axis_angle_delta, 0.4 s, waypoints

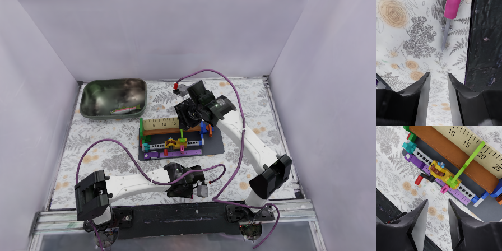R 321 -28 249, 34 55 -76, 63 -74 -25, 31. L 100 20 70, 2 -7 -100, -99 12 -3, 25. Camera -81 -27 966, 48 -3 -88, -4 -100 1

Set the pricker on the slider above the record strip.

right position: -1.0 0.4 1.0; rotation: 0.44 0.60 0.66 3.4; gripper: 3.2
left position: -1.1 -1.8 -0.9; rotation: -0.07 0.29 -0.95 7.1; gripper: 2.6
